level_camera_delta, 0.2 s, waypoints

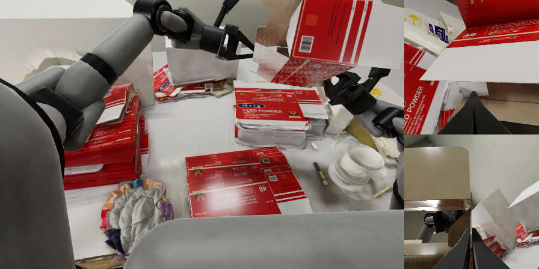R 309 253 463, -70 -42 58, 20 67 72, 2. L 132 219 481, 97 23 -11, 1 -48 -88, 0. Base. Camera 543, 1 73 68, 100 -1 0

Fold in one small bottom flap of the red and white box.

R500500500500500500498 L479488503498503499500 B500500501
